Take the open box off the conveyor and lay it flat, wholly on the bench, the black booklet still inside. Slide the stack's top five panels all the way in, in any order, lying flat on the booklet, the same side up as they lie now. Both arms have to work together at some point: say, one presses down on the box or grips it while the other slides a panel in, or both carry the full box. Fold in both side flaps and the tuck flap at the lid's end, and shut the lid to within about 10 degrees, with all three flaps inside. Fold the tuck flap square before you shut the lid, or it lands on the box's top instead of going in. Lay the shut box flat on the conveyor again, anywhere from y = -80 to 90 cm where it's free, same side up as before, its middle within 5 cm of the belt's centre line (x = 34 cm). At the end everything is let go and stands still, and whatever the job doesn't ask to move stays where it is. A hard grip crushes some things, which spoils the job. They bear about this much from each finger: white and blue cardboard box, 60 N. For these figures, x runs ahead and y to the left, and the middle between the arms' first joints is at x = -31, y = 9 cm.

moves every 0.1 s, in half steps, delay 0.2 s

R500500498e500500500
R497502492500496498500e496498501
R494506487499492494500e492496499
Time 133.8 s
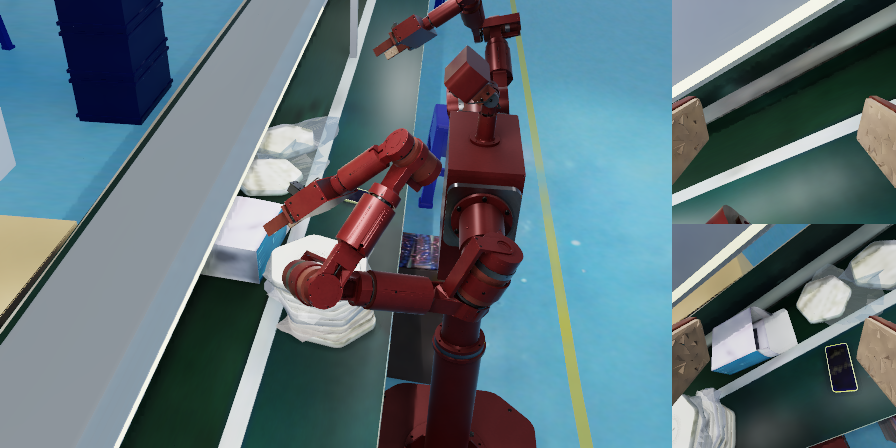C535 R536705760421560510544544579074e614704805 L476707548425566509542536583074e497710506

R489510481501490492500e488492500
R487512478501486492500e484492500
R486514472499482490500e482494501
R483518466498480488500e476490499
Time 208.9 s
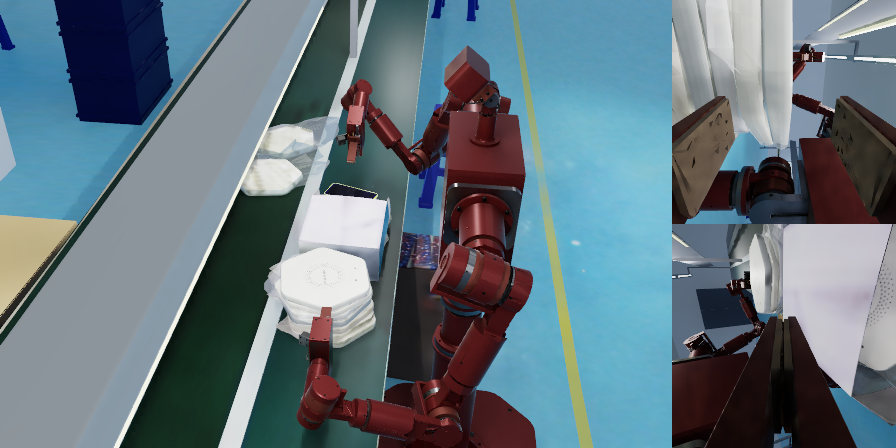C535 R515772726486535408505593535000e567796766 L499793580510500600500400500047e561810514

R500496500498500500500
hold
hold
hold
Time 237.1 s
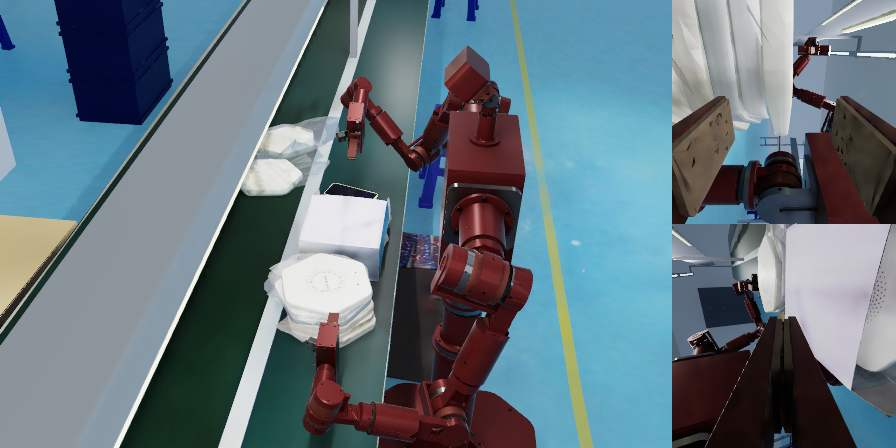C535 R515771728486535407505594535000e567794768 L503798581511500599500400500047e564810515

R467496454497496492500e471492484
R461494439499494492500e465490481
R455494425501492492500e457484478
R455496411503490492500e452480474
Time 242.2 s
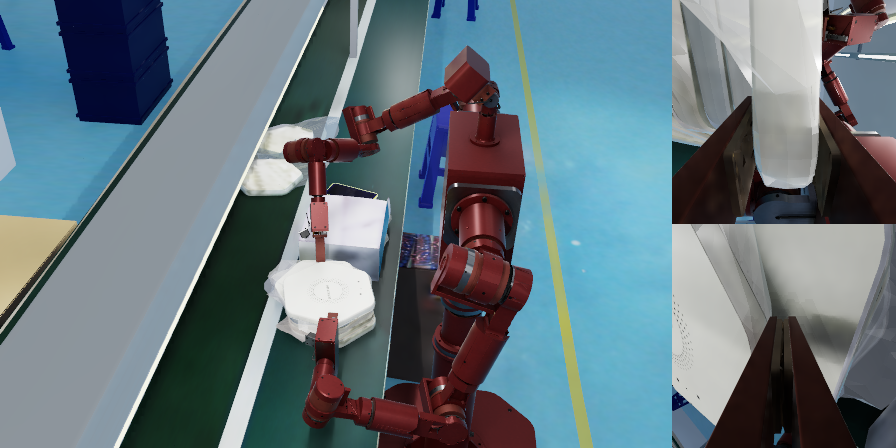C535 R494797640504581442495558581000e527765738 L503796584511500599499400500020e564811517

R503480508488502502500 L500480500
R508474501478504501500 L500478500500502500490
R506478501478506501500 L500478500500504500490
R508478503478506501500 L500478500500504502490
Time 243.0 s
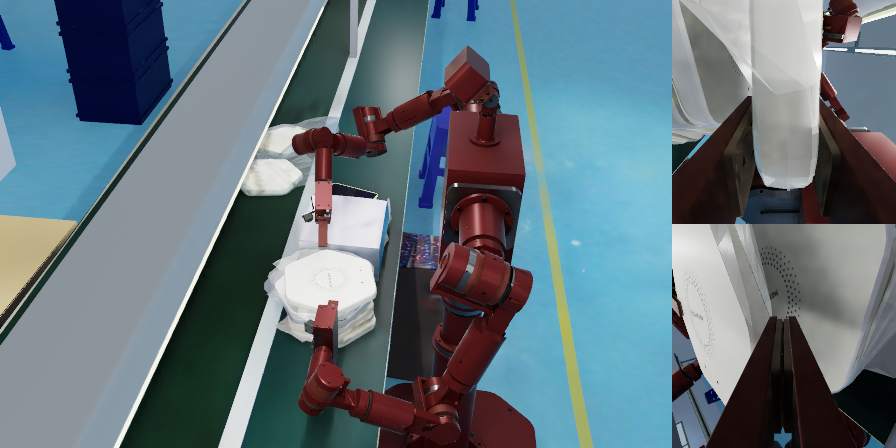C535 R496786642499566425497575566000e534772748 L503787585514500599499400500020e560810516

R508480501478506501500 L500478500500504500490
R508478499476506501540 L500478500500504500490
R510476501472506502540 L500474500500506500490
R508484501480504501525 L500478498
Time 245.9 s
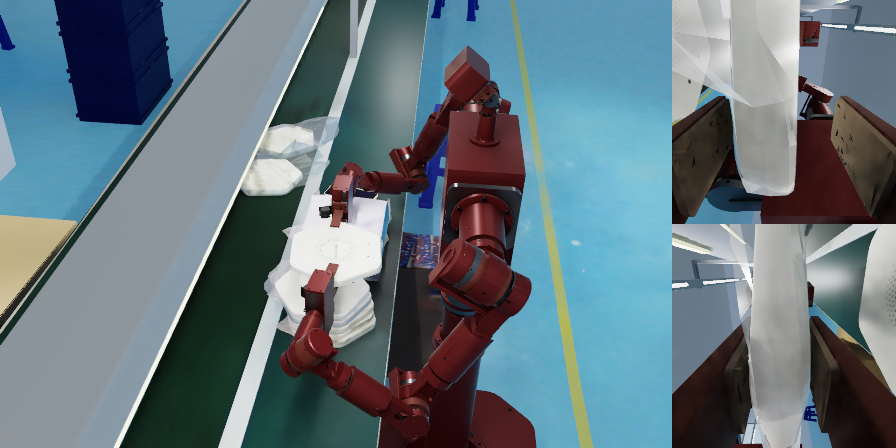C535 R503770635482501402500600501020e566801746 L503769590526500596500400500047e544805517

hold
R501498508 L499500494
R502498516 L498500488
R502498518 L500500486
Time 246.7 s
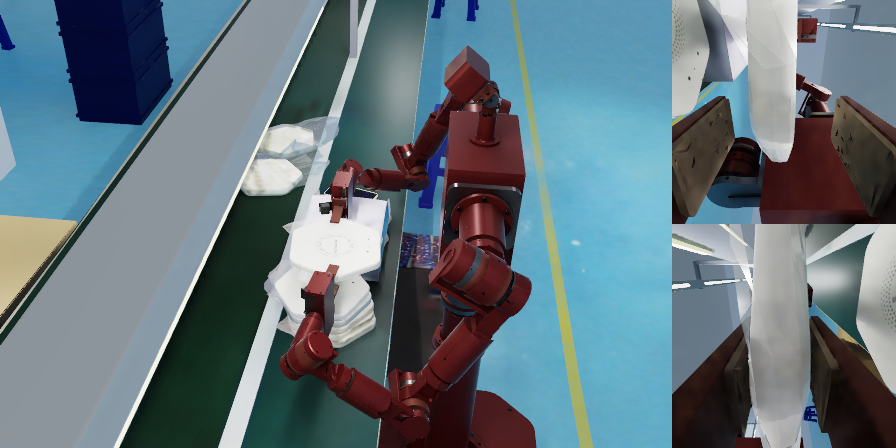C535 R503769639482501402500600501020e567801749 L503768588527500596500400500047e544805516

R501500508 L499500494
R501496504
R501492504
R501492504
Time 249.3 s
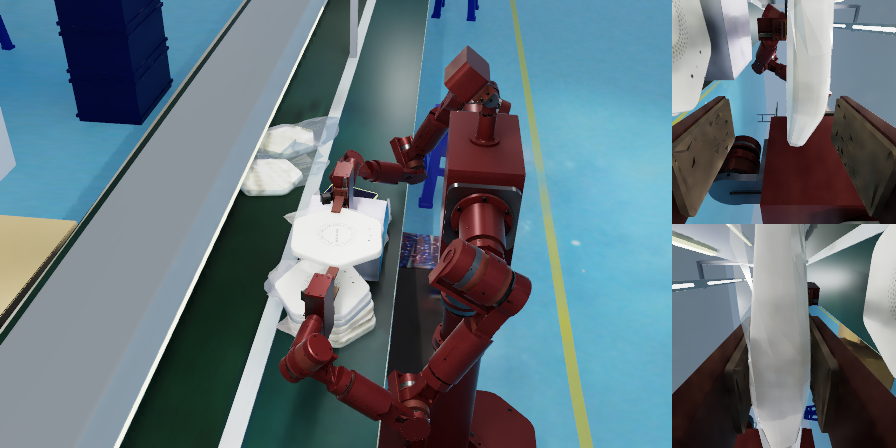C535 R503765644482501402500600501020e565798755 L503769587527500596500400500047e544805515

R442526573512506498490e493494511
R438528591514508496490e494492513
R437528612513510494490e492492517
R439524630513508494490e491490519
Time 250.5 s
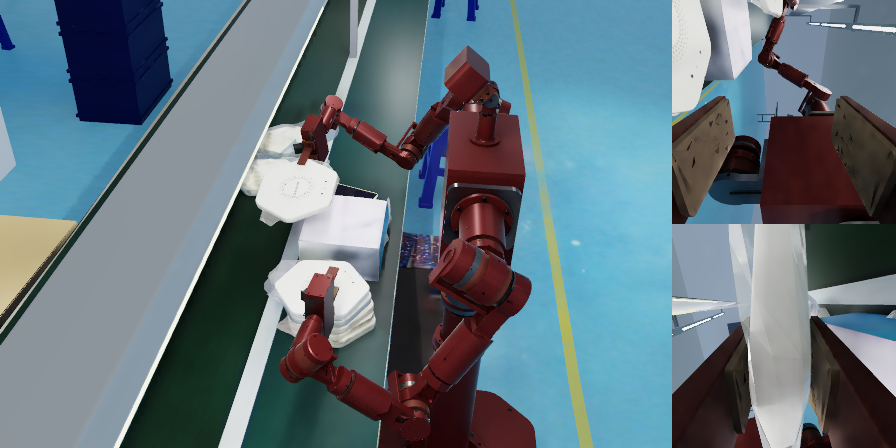C535 R481772722469524408514597520020e560791767 L503769587527500596500400500047e544805515

R576468623492498503490e498478531
R580468608493498507490e498480529
R584470595493498509490e500480526
R582474579493496509490e502480526
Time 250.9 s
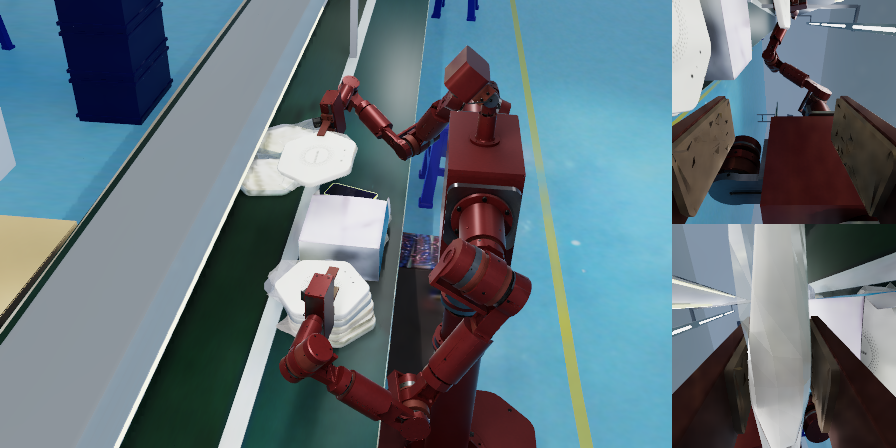C535 R495765751469518407513598515020e560786773 L503769587527500596500400500047e544805515

R578480566493494509490e501482524
R570484551495496509490e501484518
R558488536497496508490e502488514
R540492527497496508490e502492512
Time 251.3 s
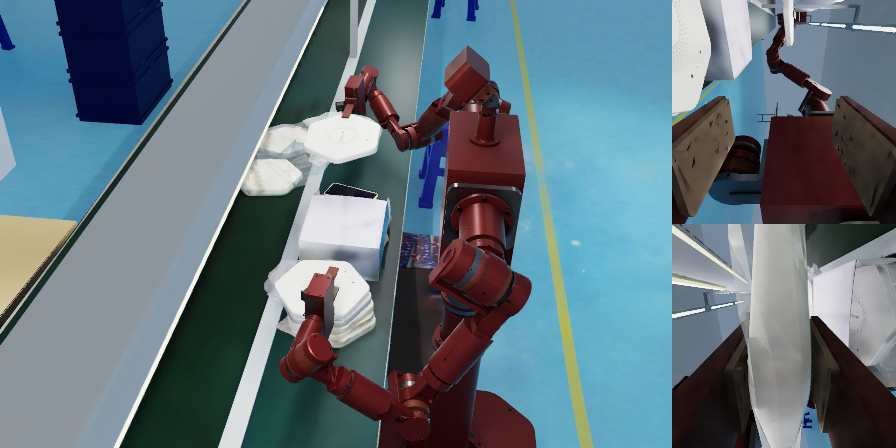C535 R513760767471512405507599510020e560782779 L503769587527500596500400500047e544805515

R522496515e501496506
R509498505e500498502
hold
hold
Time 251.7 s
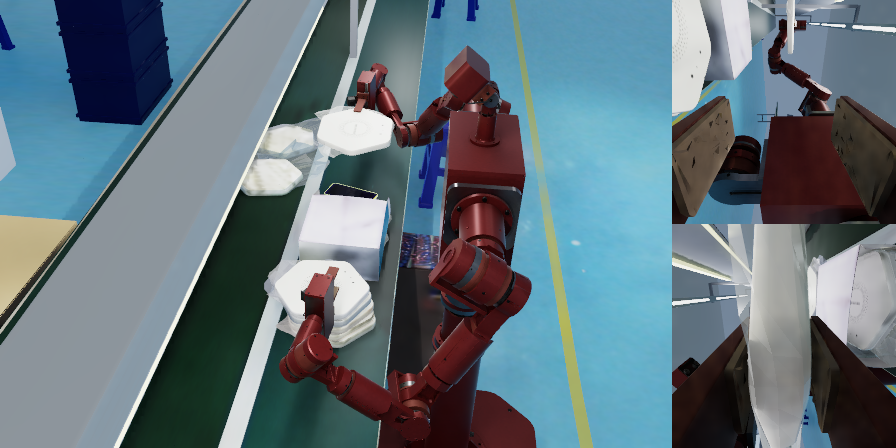C535 R520758772473509404502600509020e560781781 L503769587527500596500400500047e544805515

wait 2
R498504500e502502500
R493516505500502500490e502504498
R489530510500504500490e504506497
R486542512500506500490e506508497
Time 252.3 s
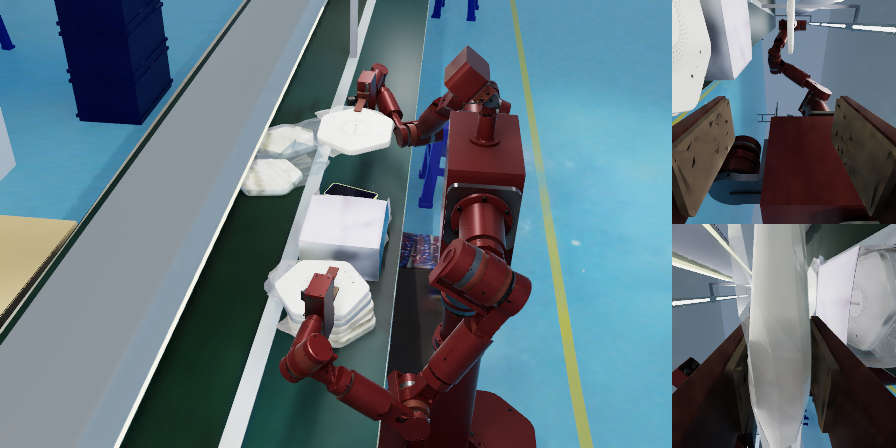C535 R520759773472509404502600509020e560781781 L503769587527500596500400500047e544805515

R484556512e507510495
R486566512500504498490e510510497
R491574509e509512495
R497580506e509512495
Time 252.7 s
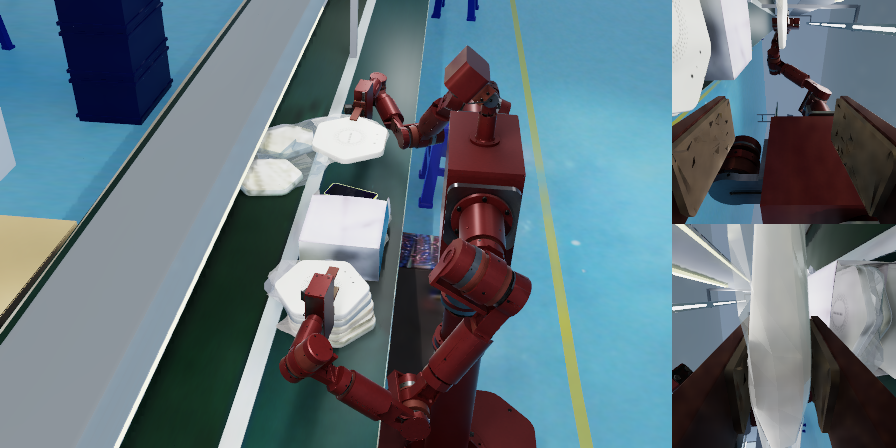C535 R517769776469509405501600509020e561782780 L503769587527500596500400500047e544805515

R502582502e511512494
R510580497500498498490e511512494
R515574494502496498490e509510495
R517564492500496498490e510510497
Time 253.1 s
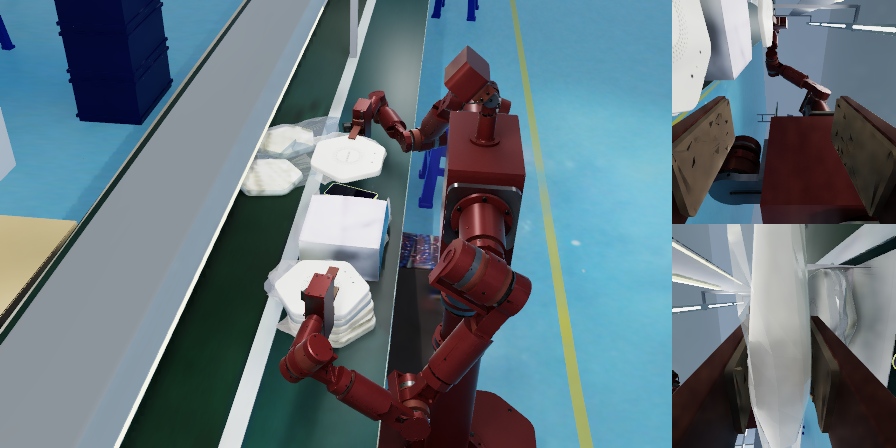C535 R517786777469509406501600509020e563784779 L503769587527500596500400500047e544805515

R517552490498496498490e508508497
R515538492498496500490e506506497
R509522495e504502499
R504508497e502500500
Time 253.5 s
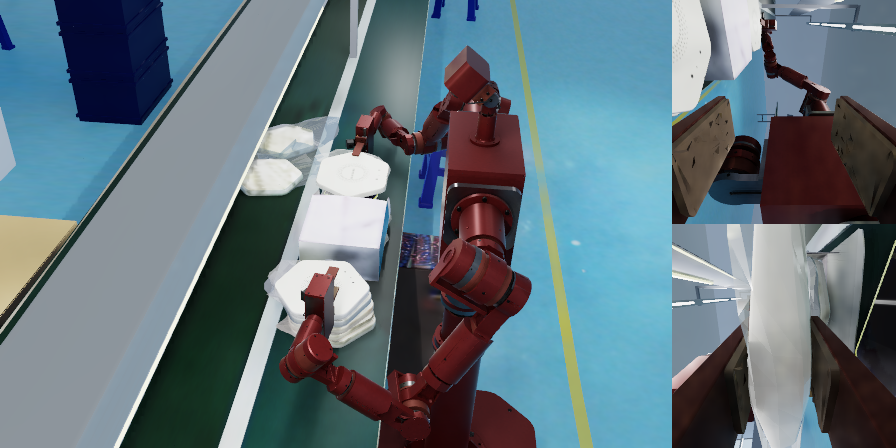C535 R520799775471509405501600509020e565786778 L503769587527500596500400500047e544805515

hold
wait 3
R498500488 L492508499
R497500478 L484518498
R499502476500498500490 L482520499
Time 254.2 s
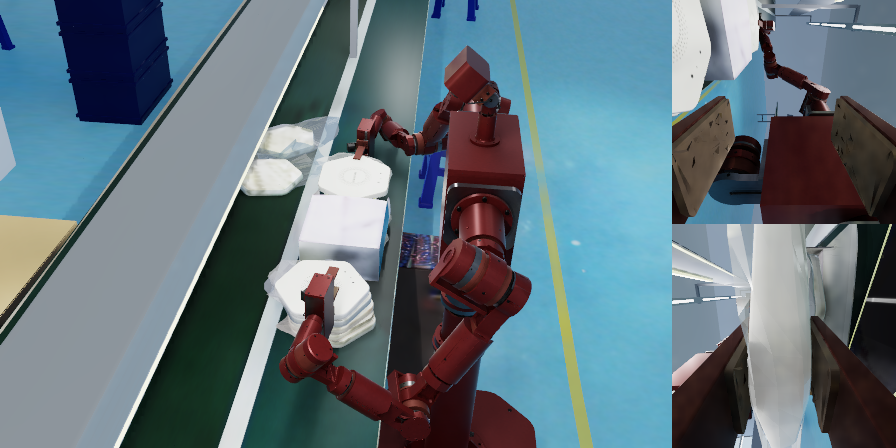C535 R521801774472509404501600509020e566787778 L503769587527500596500400500047e544805515

R499502476e514520484 L480518499
R498500474e518522483 L480518501500502500500
R498502474 L480520501
R498502474 L480518499
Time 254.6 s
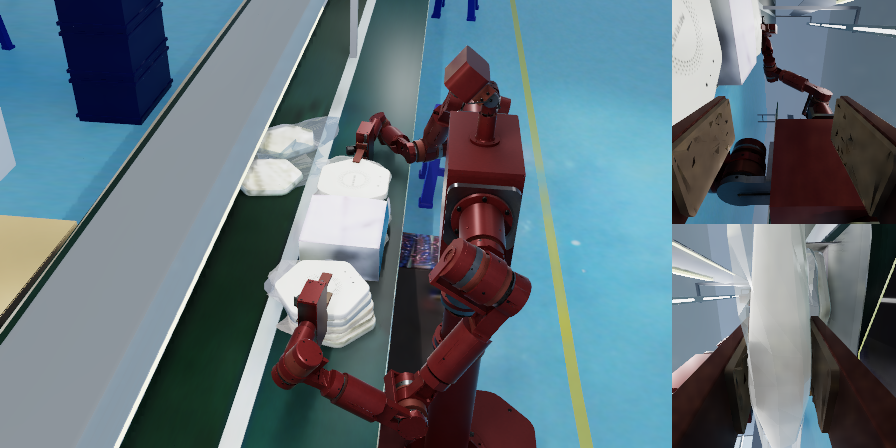C535 R520801769472508404501600508020e566791773 L499773586527500596500400500047e543804515

R497500478500498500490 L484516498
R497500478e519514491 L484516500500502500500
R497500476e525518490 L482518501
R499502476 L480518499
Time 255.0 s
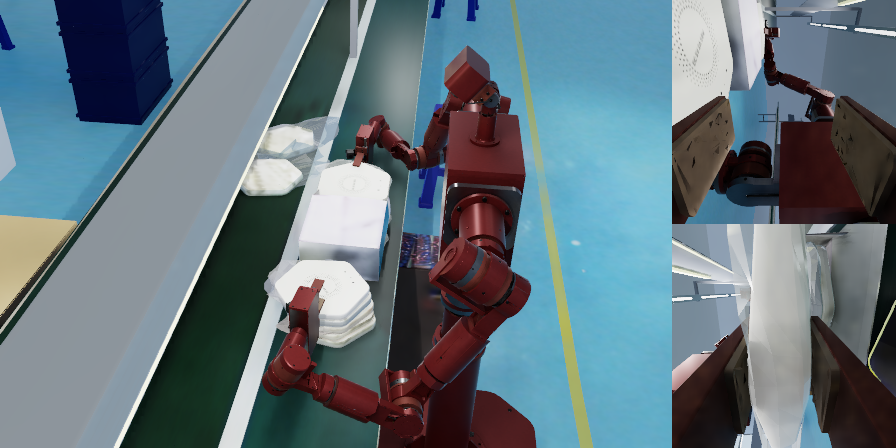C535 R520801764473508404501600508020e567795769 L494777585527500596500400500047e540803515

R497502476 L480518499500502498500
R496502474 L480518501
R496500474e525516490 L480518501
R496500474e532514496 L482518499500502500500
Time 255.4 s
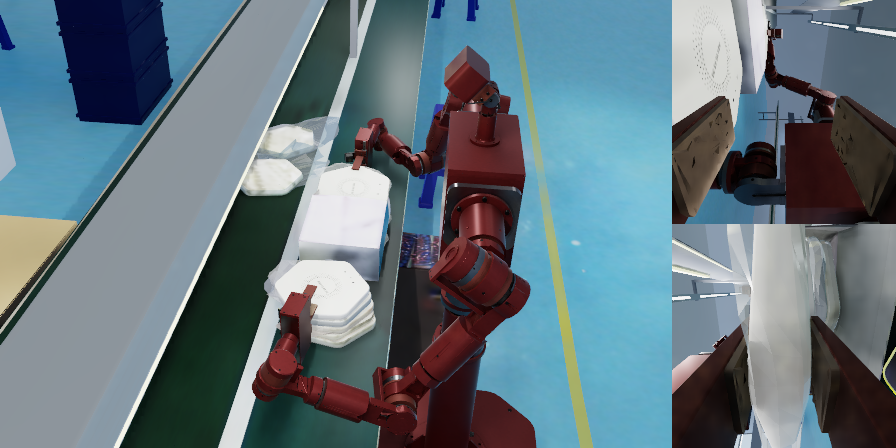C535 R519802758474509404501600509020e570798765 L490781585529499596499400500047e537802516

R497502478 L484516498
R497502478 L482516499
R497502476 L482518501
R497502476e525512494 L482518501500502500500
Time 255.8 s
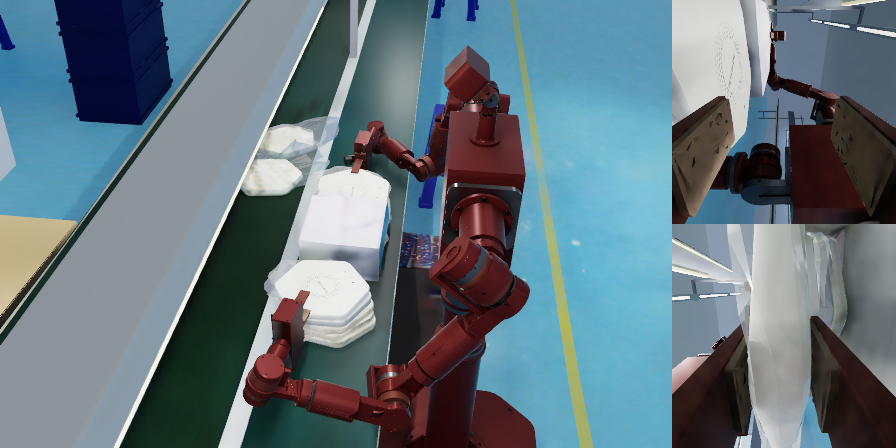C535 R518802753474509404501600509020e574801763 L486785585530499596499400500047e534800517

R496500474e532510500 L480518499
R500502474 L480518499
R497502476 L482518499500502500500
R496500474 L480520499
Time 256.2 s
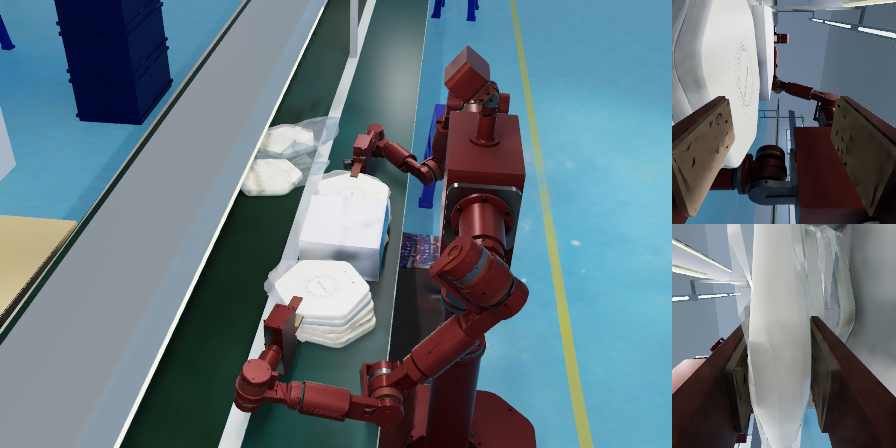C535 R518802748473509404501600509020e577803760 L482789585530499595499400500047e530798517

R497500478e520508495 L482516501
R497502478e522506499 L488518504
R496502474 L493524507
R496500474 L495526507
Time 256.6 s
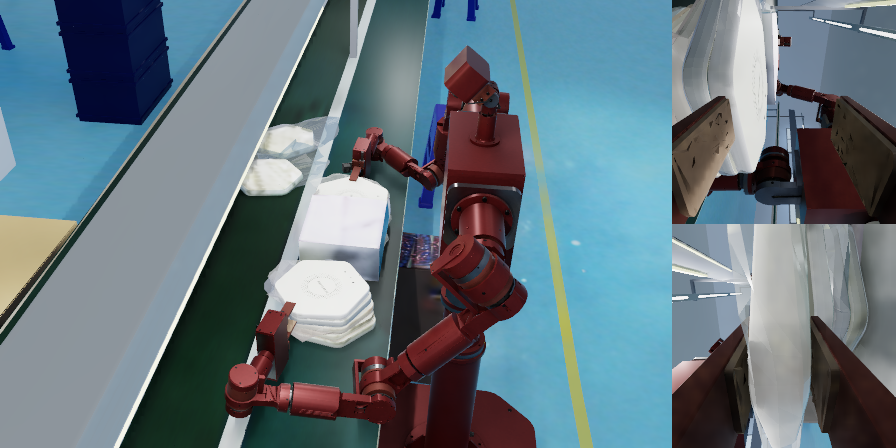C535 R517802743473508404501600509020e579805757 L478793584531499595500400499047e526796518

R496500474 L495526507500502500500
R496500474 L493524509
R496502474e513506490 L493524509
R496502474e515506492 L495526507
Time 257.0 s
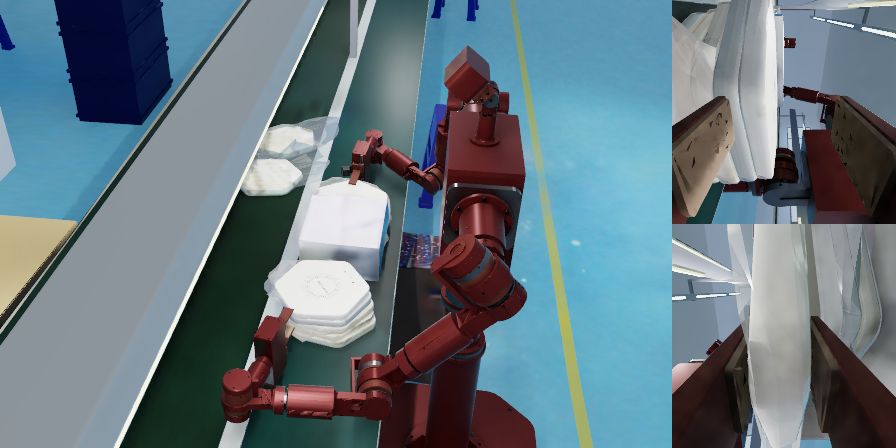C535 R516802737473509404501600509020e581807754 L477799586532499595500400499047e524795519

R498500482 L497518505
R497500480 L498506502
R496502474
R496504472
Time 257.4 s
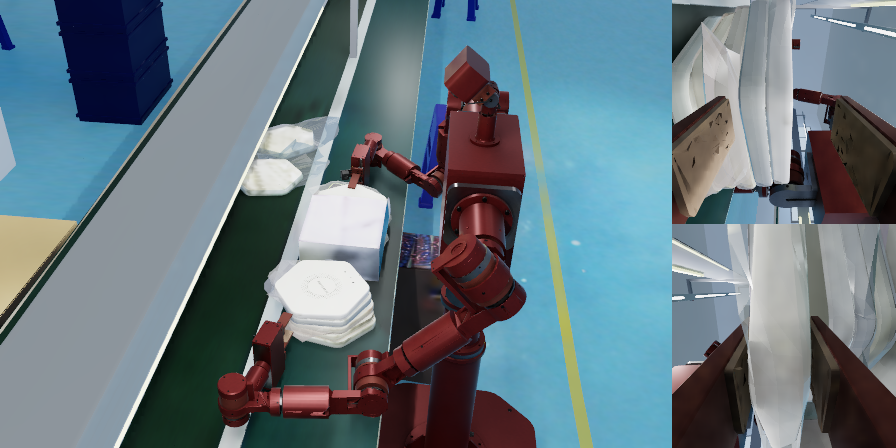C535 R516802733474509404501600509020e582808752 L476803587532499595500400499047e523794520

R496502474
R496502474
R496502472
R494502473
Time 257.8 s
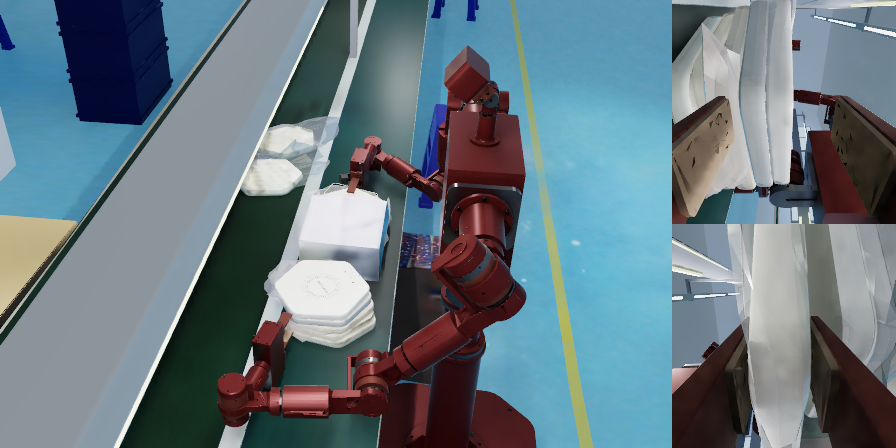C535 R515803727473509404501600509020e583809747 L476803587532499595500400499047e523794521

R496502484
R499500496500500498521
R500500500500500498521
R500500500500500500509
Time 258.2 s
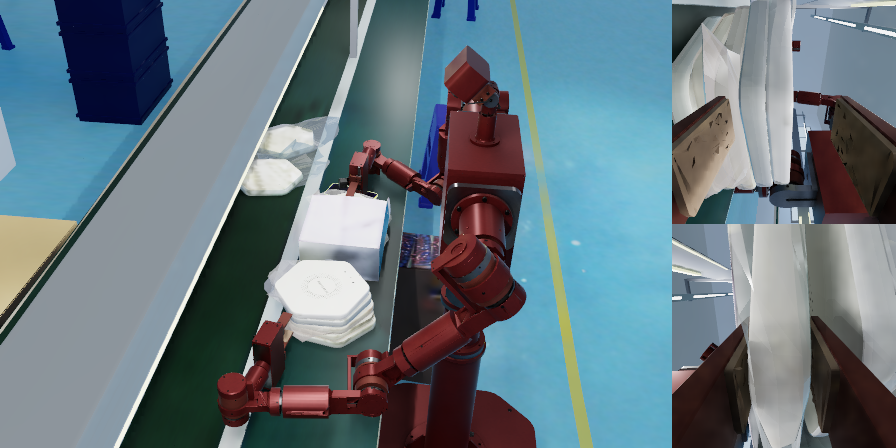C535 R514803722474509404501600509025e583810744 L476803587532499595500400499047e523794521

hold
hold
hold
R500500502516502496500
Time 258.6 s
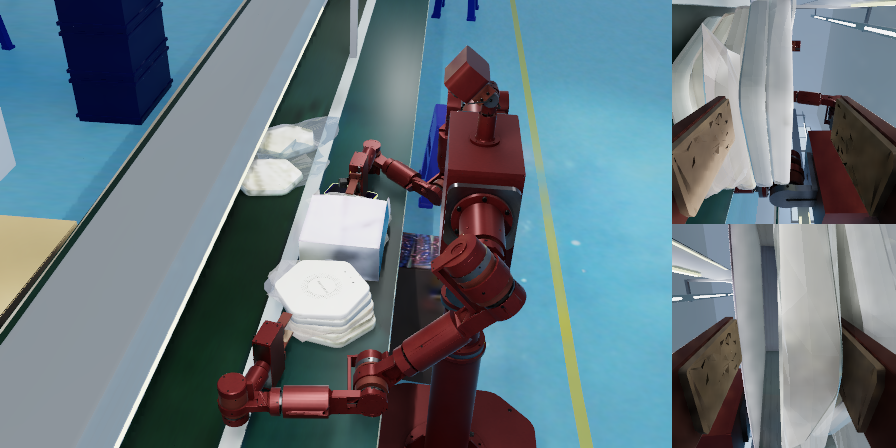C535 R514803722474509404501600509040e583810745 L476803587532499595500400499047e523794521

R500498502529502492500
R501498504533502491500
R501500506535502489500
R501498506535502489500
R499498504535502491500
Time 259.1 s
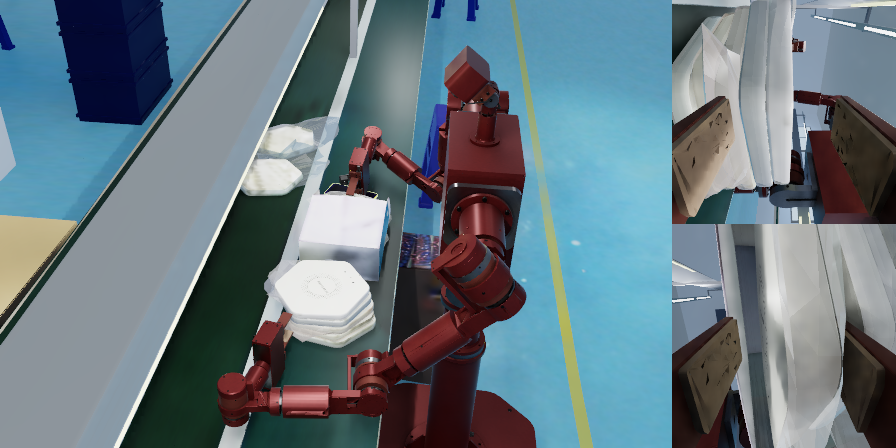C535 R515803723474530408508596528040e584809748 L476803587532499595500400499047e523794521

R500500514520502495500
R504500526
R504500528
R504500528
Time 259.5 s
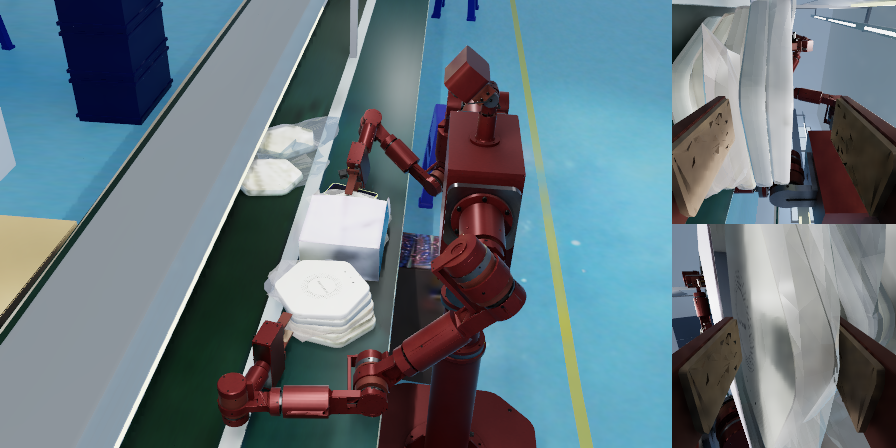C535 R514803725474548416514588546040e582807753 L476803587532499595500400499047e523794521

R504500528
R504500526
R502488516
R501474506
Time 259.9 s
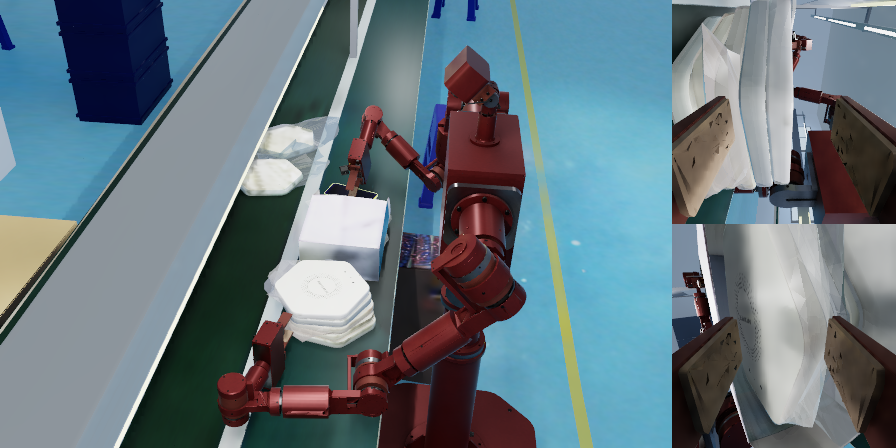C535 R515803731474548416514588546040e582806757 L476803587532499595500400499047e523794521

R500472502
R500472502
R500472502
R500474502
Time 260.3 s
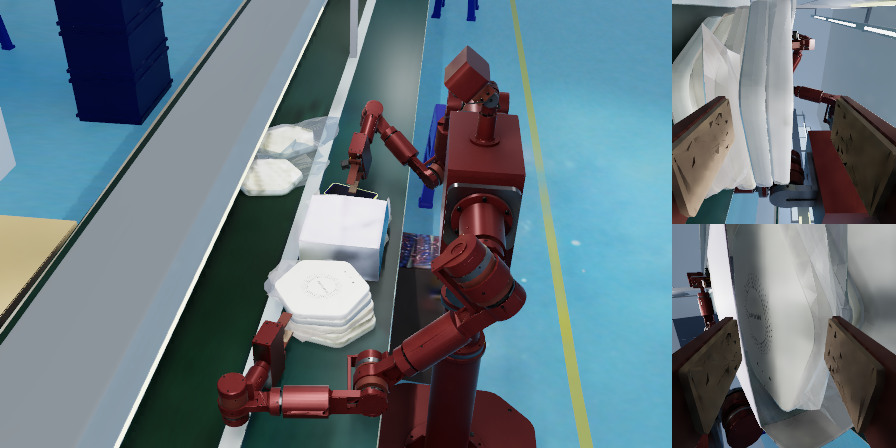C535 R516798733474547416514588545040e580805759 L476803587532499595500400499047e523794521

R500472502
R500484500
R500484498496496501500
R500476498494494501500e495488519
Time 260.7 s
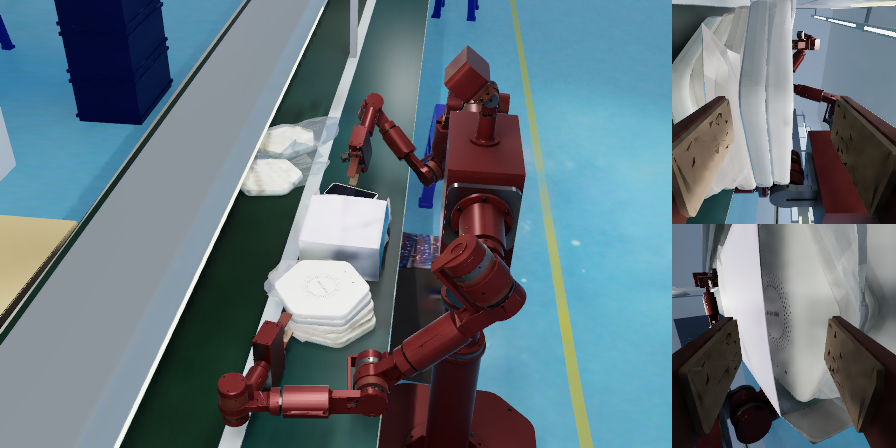C535 R516793733474547416514588545040e577803761 L476803587532499595500400500047e523794521

R500472500496494503500e497486523
R500472500496496501500
R500472498496496501500
R500474498496494503500
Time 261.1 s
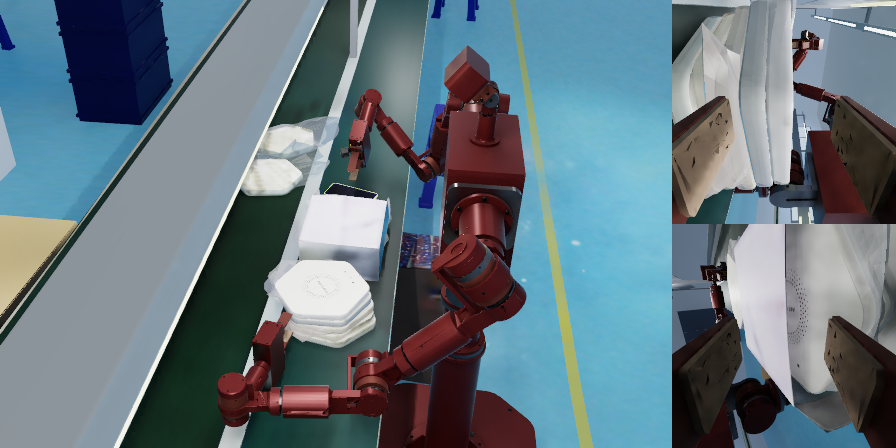C535 R516787733477545414511589543040e575801763 L476803587532499595500400500047e523794521

R500476498496496501500
R500484498e502492516
R500486500498496500460e505490520
R500482500496496501460
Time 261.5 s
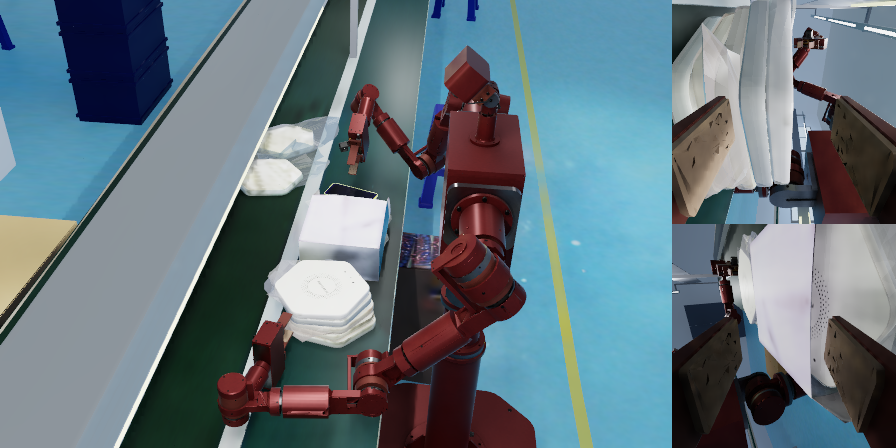C535 R515782732479542412509591541040e572799765 L476803587532499595500400500047e523794521

R500482498496496501487
R500484500
R500486500498498500500
R502488498498496500500
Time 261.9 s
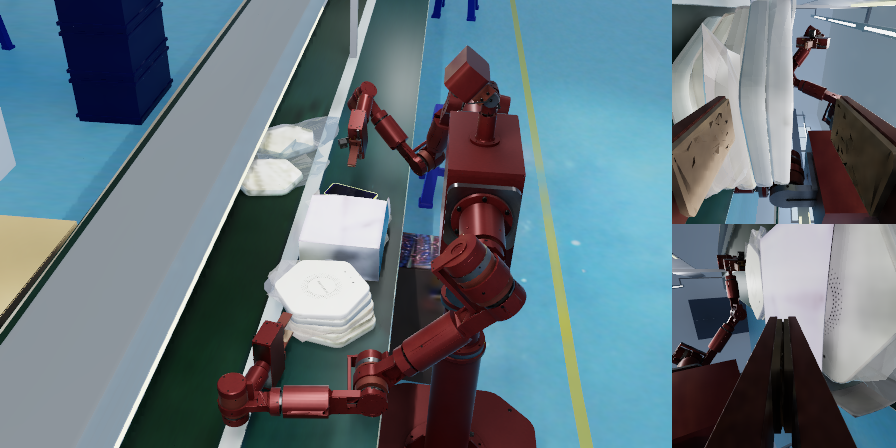C535 R515779732482540410508592539000e571797767 L476803587532499595500400500047e523794521

R502490498498496500500e504494514
R500490500e508494513
R500492500498500500500
R500492500498498500500
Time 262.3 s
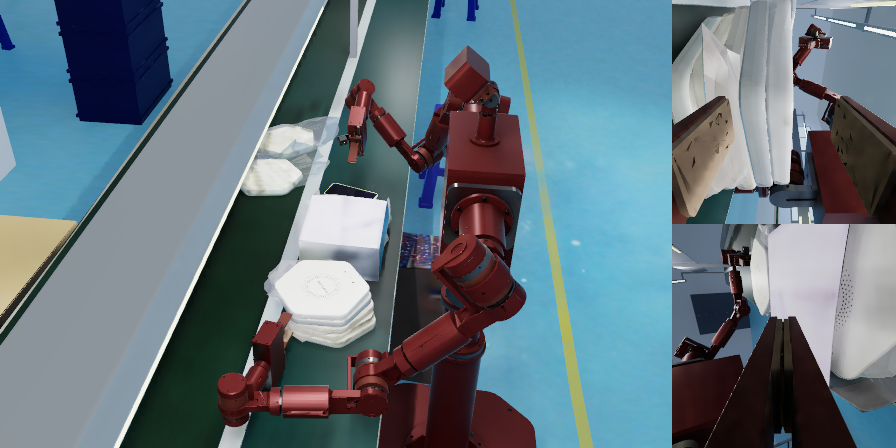C535 R516776732484539409507592538000e570796769 L476803587532499595500400500047e523794521

R500492500
R500492500498498502500
R500494500
R500496498
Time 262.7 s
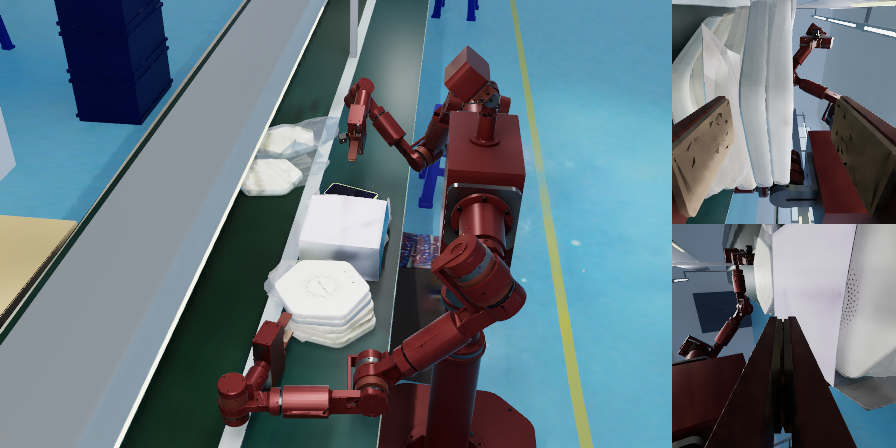C535 R516774732484537409506593537000e570795769 L476803587532499595500400500047e523794521

R500496498
R500494500e505496509
R500494500498498500500e506496511
hold
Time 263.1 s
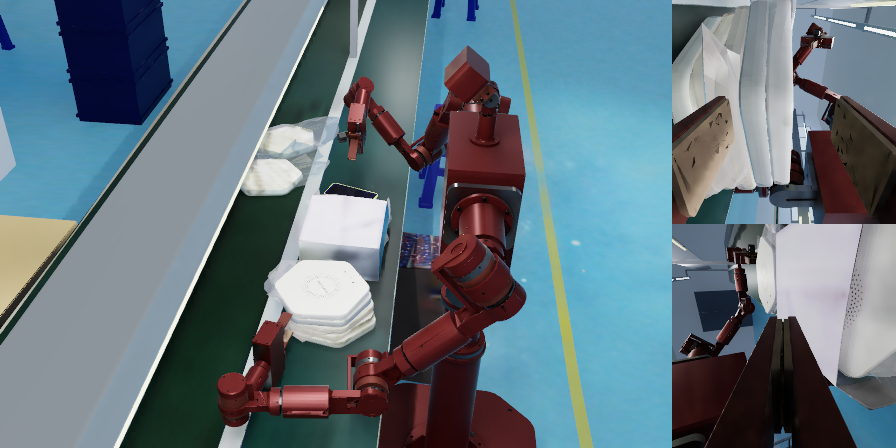C535 R516773732485537408505593536000e569795770 L476803587532499595500400500047e523794521

R500496500
R500494500
R500496500
R500496500498498500500
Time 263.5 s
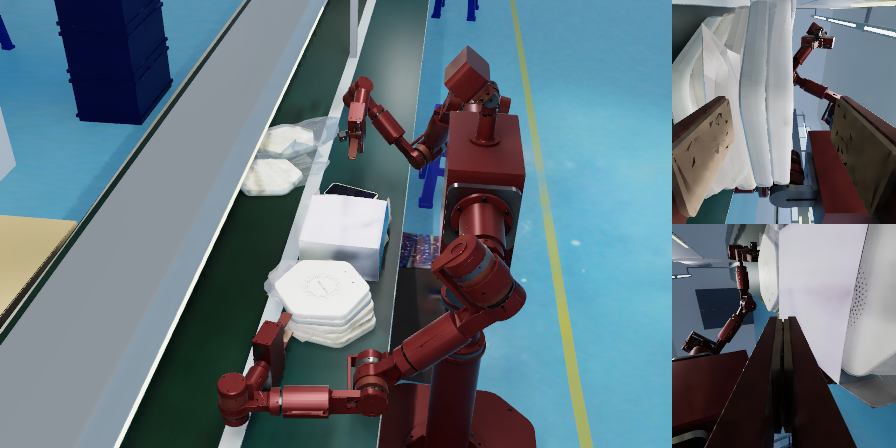C535 R516772732486536408505593536000e570794771 L476803587532499595500400500047e523794521

R500494500
R500496500
hold
hold
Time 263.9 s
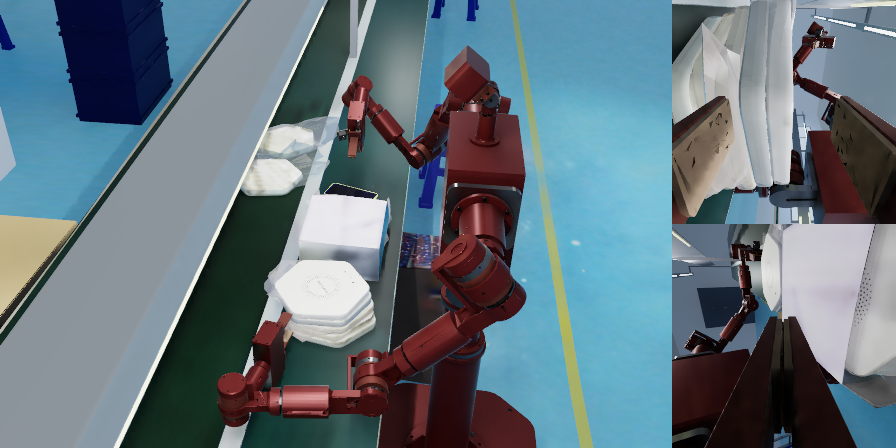C535 R516771732486535407504594535000e569794771 L476803587532499595500400500047e523794521

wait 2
R499500496e498500498
R492498485499498496500e491498495
R484498472499496494500e485496492
R478496459499496494500e478496487
R472494445501494492500e471492484
R470494433501492490500e465488483
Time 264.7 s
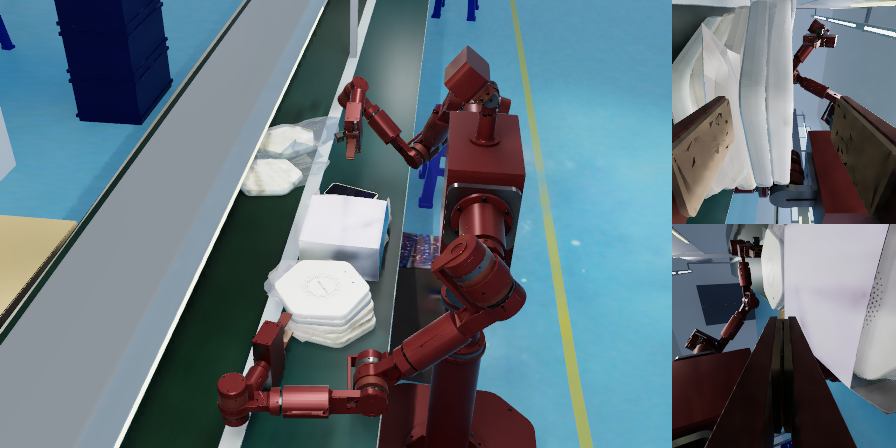C535 R514771727489535407507594535000e566793770 L476803587532499595500400500047e523794521

R469494422503492490500e460486477
R471494409507490489500e454482476
R476494402509488489500e452478474
R481496394513488490500e450474475
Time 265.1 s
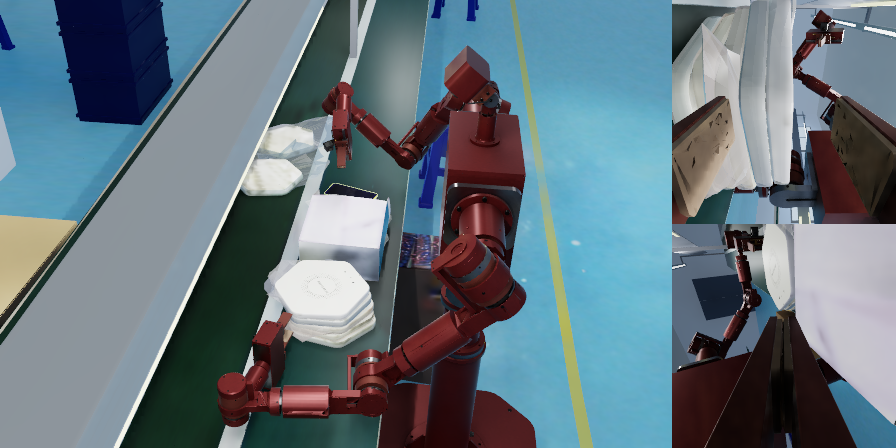C535 R507770712498537407512592537000e559790766 L476803587532499595500400500047e523794521

R488500389515488492500e450470473
R497504389517488494500e450466473
R505508388522488495500e450460473
R513516393524488499500e450456475
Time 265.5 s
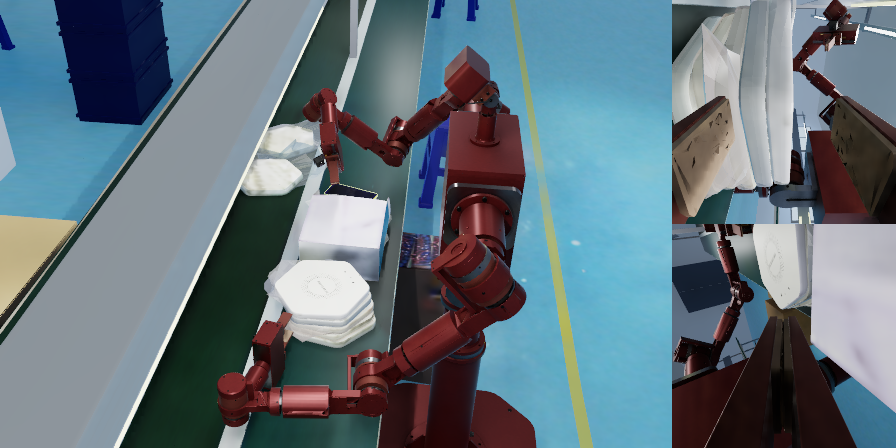C535 R503770689509546412516587547000e548784760 L476803587532499595500400500047e523794521

R520524400527490502500e454454476
R523530408529490504500e454450476
R525534420529490508500e457446478
R523538434528492510500e461446481
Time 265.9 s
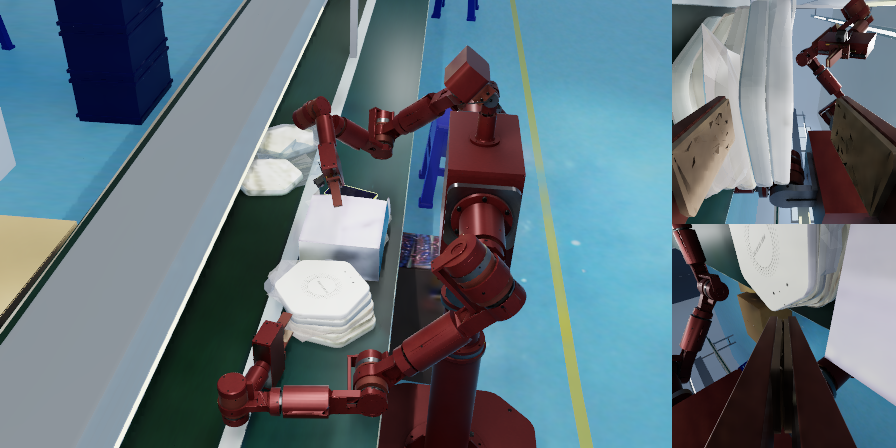C535 R506774666515562423513576563000e538775755 L476803587532499595500400500047e523794521

R523544448528494512500e467448482
R521548461528496514500e469450484
R516548471524496515500e474450486
R512544482522496515500e478454487
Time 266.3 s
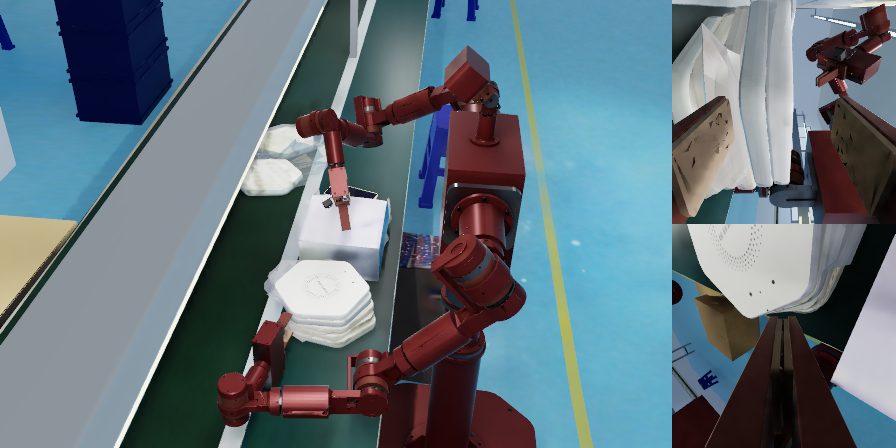C535 R511783653514578439505561579000e530764750 L476803587532499595500400500047e523794521

R509540491520496513500e480458487
R505534495518496512500e484462490
R502528500514498510500e489470491
R500520502509498509500e493478495
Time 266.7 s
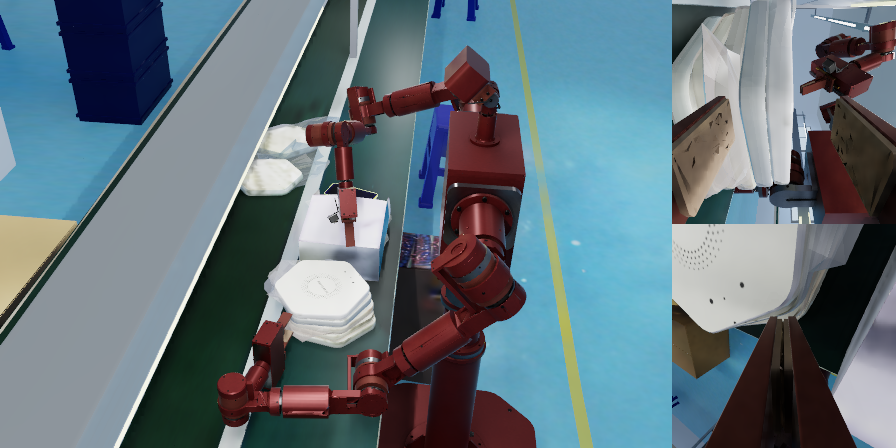C535 R514792649507588453497548588000e525755748 L476803587532499595500400500047e523794521

R500512502505500505500e495488497
R500504500e498496498
hold
hold
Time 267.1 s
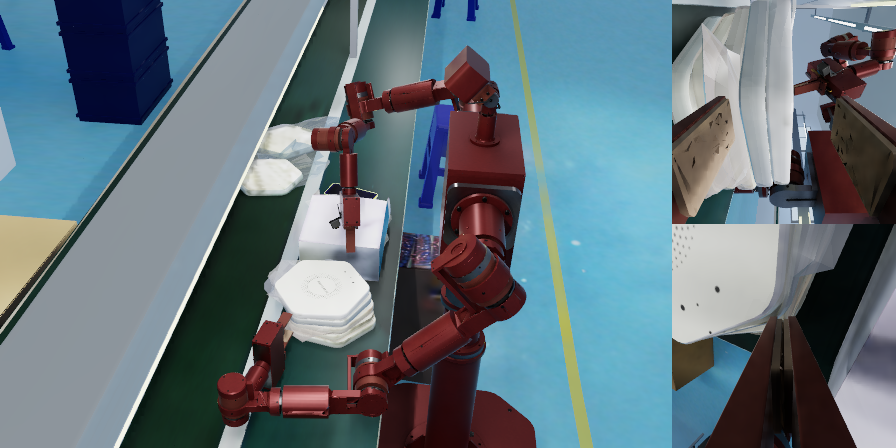C535 R514796649503591458494542591000e524751747 L476803587532499595500400500047e523794521

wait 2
R500512500 L501500506
R500524500 L503500510
R500528500 L505500509
R500528500 L505500509500498500500
R500528500 L506500511
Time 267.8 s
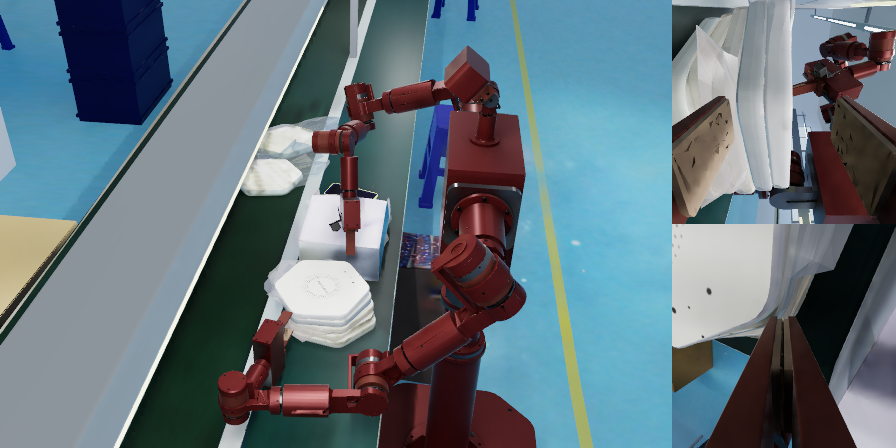C535 R514799649502591458494542591000e524752747 L476803588532499595500400499047e523794521

R500516500 L505500505
R493504491 L500500502
R485500480
R485498476
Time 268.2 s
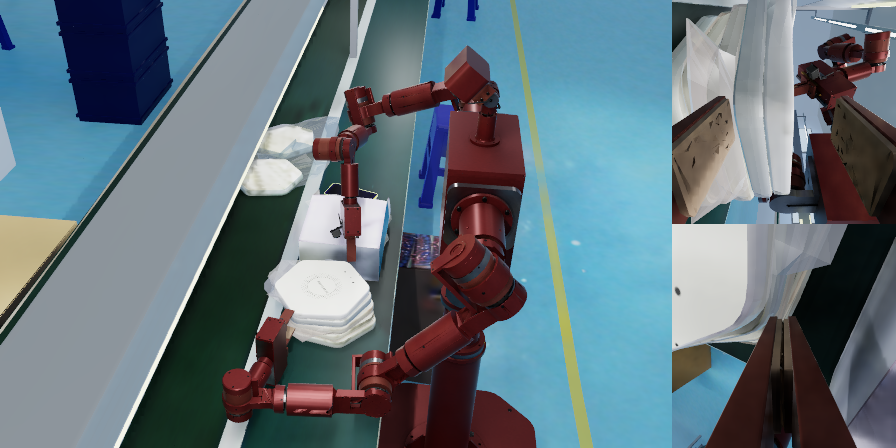C535 R514803649502591458494542591000e525755747 L477803590531500595500400500047e525796522

R486500476
R489500479
R487498480
R485500478
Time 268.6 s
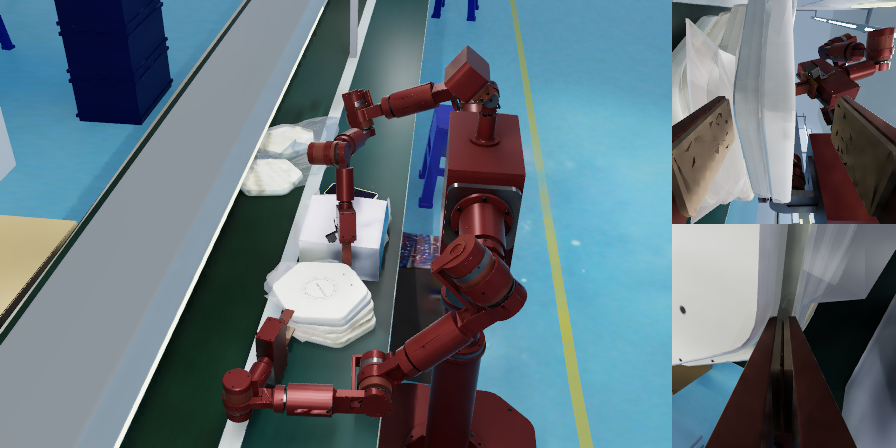C535 R511804644503591458494542591000e524755742 L477803590531500595500400500047e525796522

R485500478
R485498476
R487498480
R495500491 L500500500500498500460
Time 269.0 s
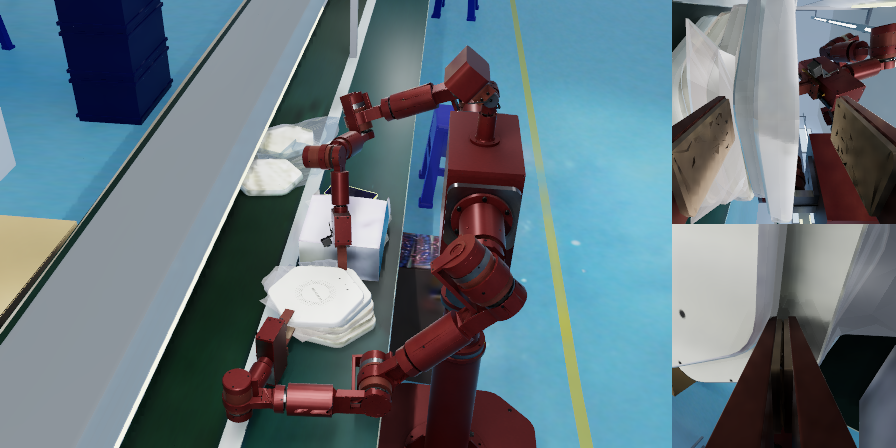C535 R508804640503591458494542591000e523754738 L477803590531500595500400500047e525796522

L502500500500498500460
L502500500500500500479
L500500500500500500481
L500500500500500500481
